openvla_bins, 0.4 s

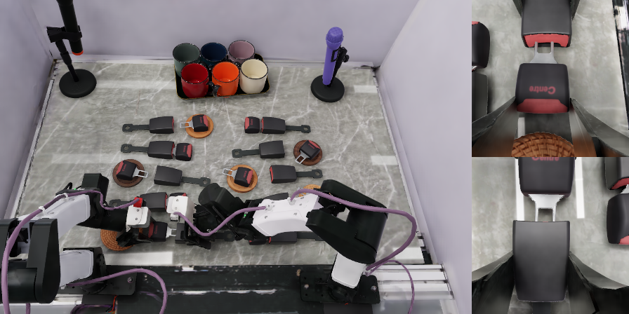R -123 201 955, -80 29 52, 2 -86 51, 50. L -223 192 949, 84 28 47, -2 87 -48, 50. Camera 963, 6 -49 -87

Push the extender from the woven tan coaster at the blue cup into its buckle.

128 128 128 128 128 128 18 128 128 128 129 128 128 24
